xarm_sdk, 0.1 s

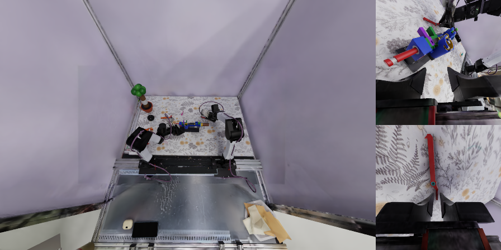R 439 -247 24, 44 17 -88, 85 -39 35, 20. L 281 55 75, 48 -84 -23, -52 -49 70, 60. Camera -175 -4 972, 50 0 -87, 1 -100 0
right.set_servo_cartesian([439.2, -246.5, 24.1, 158.3, -18.7, 72.8])
right.set_gripper_position(193)
left.set_servo_cartesian([281.2, 54.6, 75.5, 108.4, -42.7, 17.0])
left.set_gripper_position(585)

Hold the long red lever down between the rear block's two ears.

right.set_servo_cartesian([439.2, -246.5, 24.1, 158.3, -18.7, 73.3])
right.set_gripper_position(0)
left.set_servo_cartesian([281.0, 54.5, 75.5, 108.4, -42.7, 16.9])
left.set_gripper_position(583)
